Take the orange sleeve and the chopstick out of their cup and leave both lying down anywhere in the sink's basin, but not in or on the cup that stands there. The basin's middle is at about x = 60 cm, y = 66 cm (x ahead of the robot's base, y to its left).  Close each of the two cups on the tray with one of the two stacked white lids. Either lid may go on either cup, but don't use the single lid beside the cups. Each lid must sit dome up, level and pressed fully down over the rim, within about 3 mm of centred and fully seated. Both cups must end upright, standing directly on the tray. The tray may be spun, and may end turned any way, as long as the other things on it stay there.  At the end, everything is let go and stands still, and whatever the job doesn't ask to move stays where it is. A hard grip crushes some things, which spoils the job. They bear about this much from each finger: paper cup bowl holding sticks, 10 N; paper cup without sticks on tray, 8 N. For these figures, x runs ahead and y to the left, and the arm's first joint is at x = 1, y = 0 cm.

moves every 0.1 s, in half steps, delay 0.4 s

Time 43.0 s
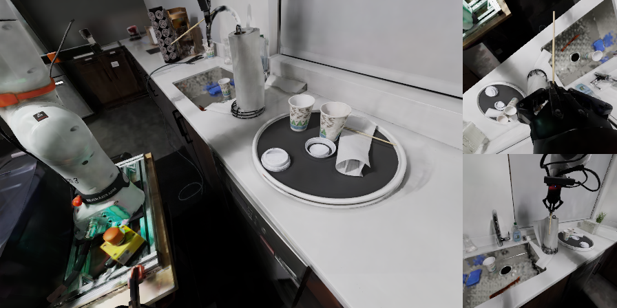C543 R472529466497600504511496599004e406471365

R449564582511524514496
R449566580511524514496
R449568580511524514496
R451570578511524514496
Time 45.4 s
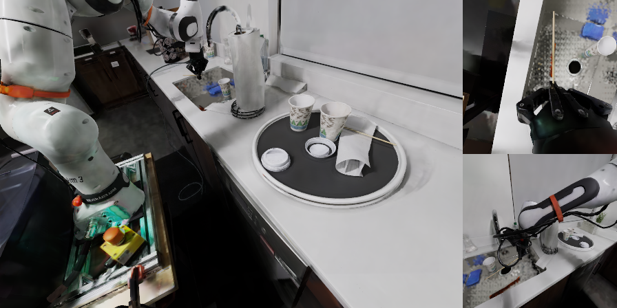C543 R440595510483597518573501568004e411491394

R494592548510504506496
R494592548510504506496
R496594550510504506496
R496594550510504506496
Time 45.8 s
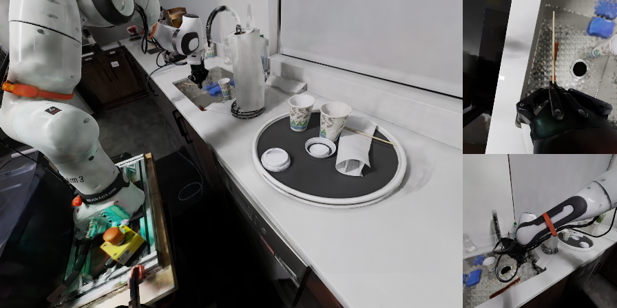C543 R437609513483597517573501568004e412497399

R496594548510502506496
R496596548510502506496
R498590546510502506496
R498586544512502506496
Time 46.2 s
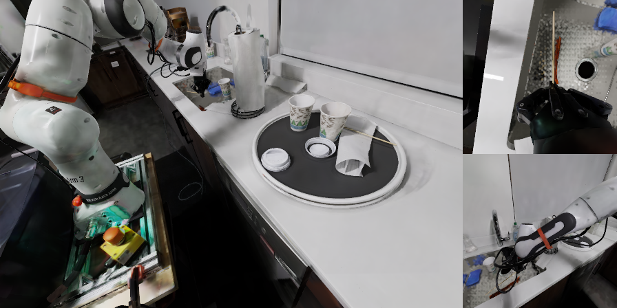C543 R436625515483597517574501568004e414506405

R500576542512502506496
R502564540512500506496
R503552538512500506496
R503534538512500506496
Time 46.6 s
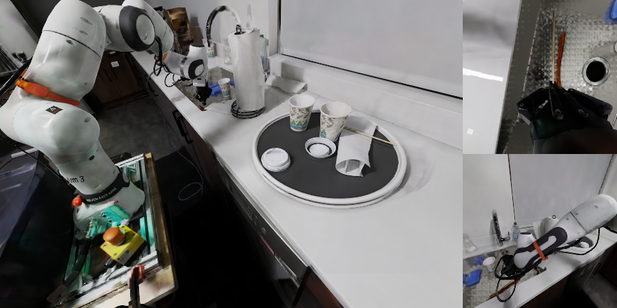C543 R435639517483597517574501567004e415516409

R501528536512500506496
R499522534510500506496
R499522532510500506496
R499522530510500506496
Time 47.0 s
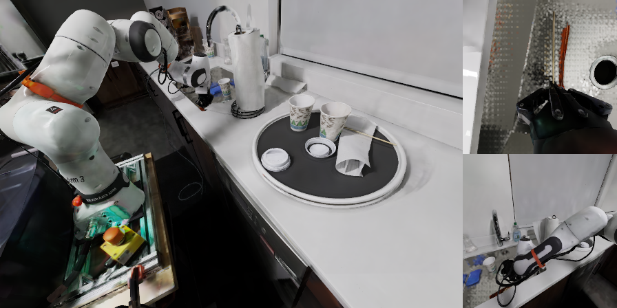C543 R435649518483597517574502567004e415524412

R499522528510500506496
R501522526510500504496
R501520526510500504496
R501514526510500504496
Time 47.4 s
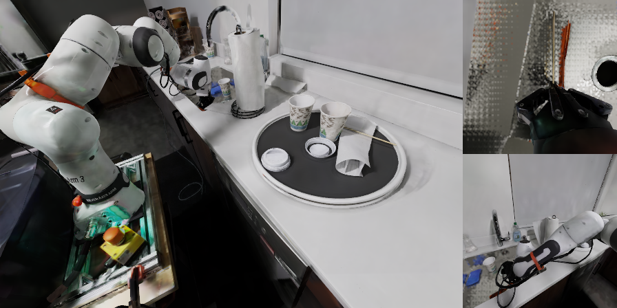C543 R435652519482597517574501567004e415527412

R501508526510500504496
R503504524510500504496
R503502524510500504496
R503502522510500504496
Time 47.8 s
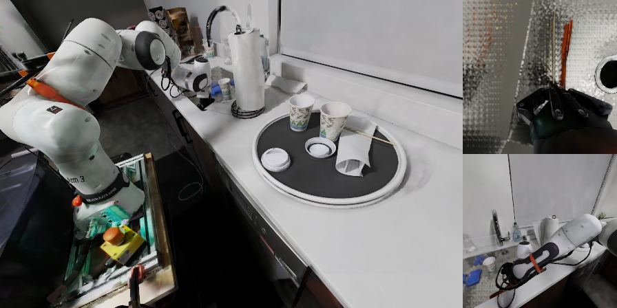C543 R435655519482597517574502567004e415530413

R503502518508500504496
R502504512506500504496
R502502508
hold
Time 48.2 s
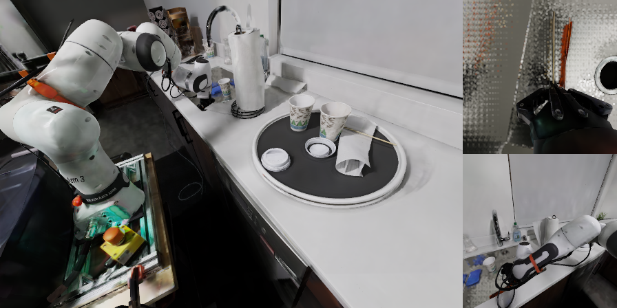C543 R435656521482597519574501567004e415531413

hold
hold
R498498498
R498498496
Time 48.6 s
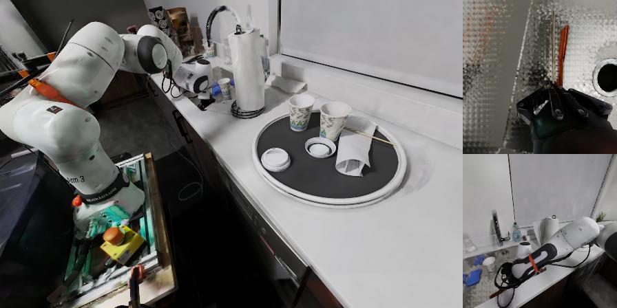C543 R435657523481596521574500567004e415533414

R498500496
R498500496
R498500496
R498500496
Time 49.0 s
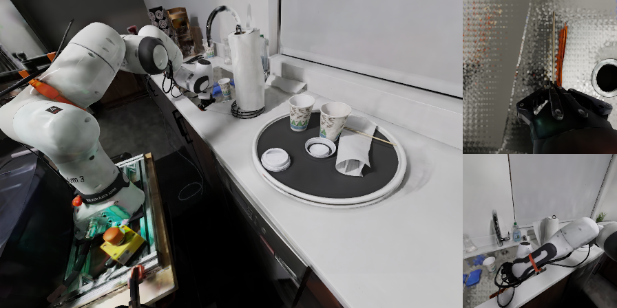C543 R435657523480595522574500567004e416533414

R500500496
R500492496500500500531
R500484496500500500531
R500464492500500500534
R500444490498500500524
R501406484498500500524
R501376476498500500515
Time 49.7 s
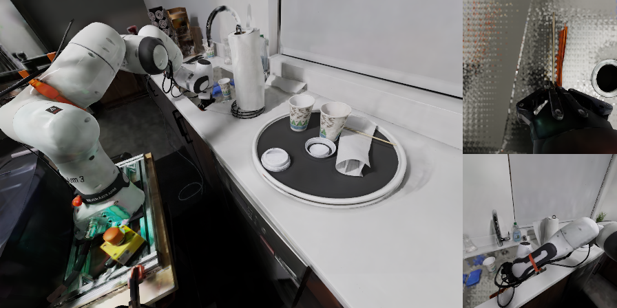C543 R435656523480595522574500567010e416533413

R499346464496500500517
R496330452494500502509
R494322444492502504518
R494370444490502504510
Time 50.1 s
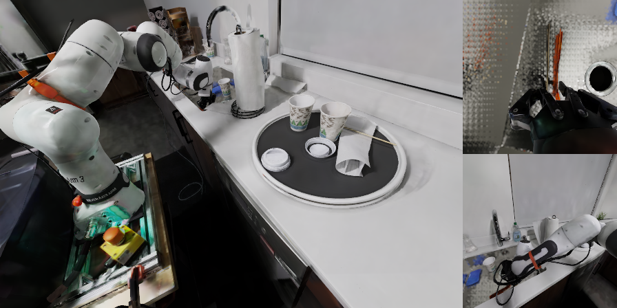C543 R436651525481595524574498567044e416529413

R494374440490502504509
R500374436490504502511
R505360432490504502511
R511344424492506502519
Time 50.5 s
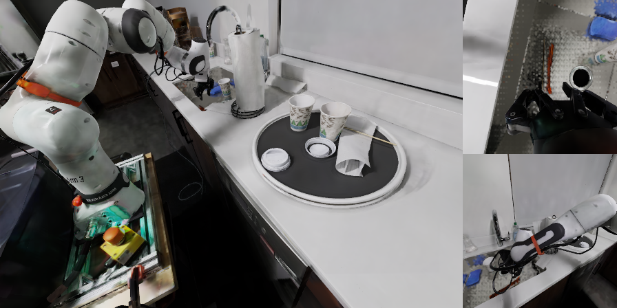C543 R437628525481595526573497568063e415515408

R515334419492506502510
R509380426492506502509
R511384420492500500500
R515386417490492498500
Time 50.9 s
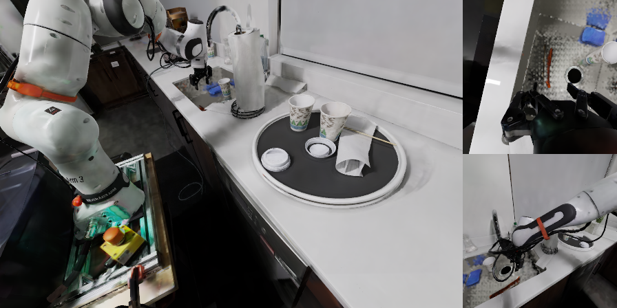C543 R438613522480595525573497569078e414504403

R524376405490486496500
R534362397492482494500
R542358388492480492500
R532400405492486492500
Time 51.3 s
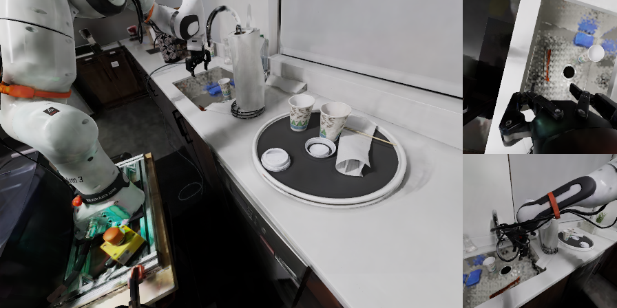C543 R441590515480595524572498569088e412491393

R532404403490486492500
R534406397490484492500
R542394390490482492500
R553382380492482490500
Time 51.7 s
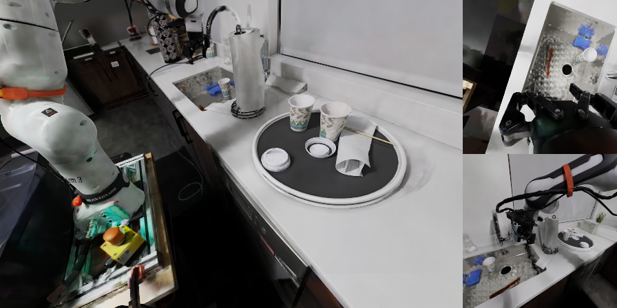C543 R445574507479595522566497575088e411483386

R557376374492482490500
R557380370492480490500
R557384368492480490500
R561394366492480490500
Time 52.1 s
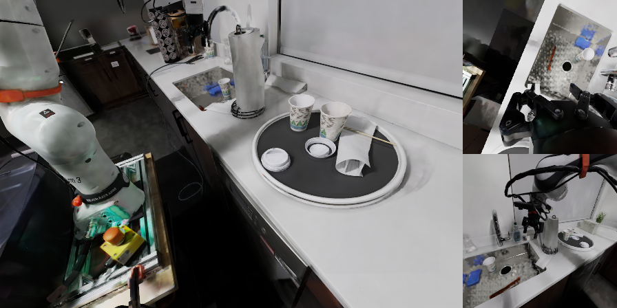C543 R450557495480596519559497581088e409477377

R565400364492480490500
R561418374492480492500
R556434386492482492500
R552446396492484492500
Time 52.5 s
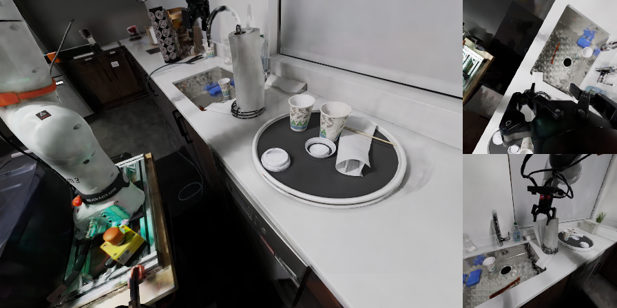C543 R459539479481597516550495587088e406472367

R539464421492490494500
R539470419492490494500
R541474414492488492500
R548472402490486492500
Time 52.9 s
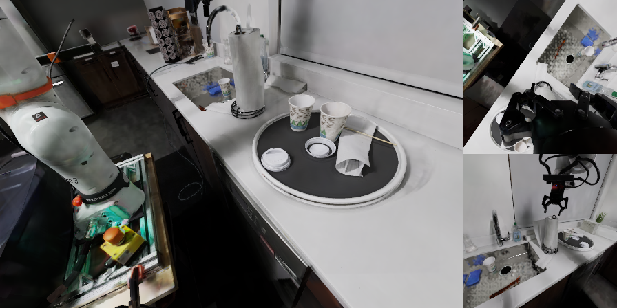C543 R467527463483598514540494591088e404469360

R552478392492486492500
R552484388492486492500
R548490388492486494500
R544502386492486494500
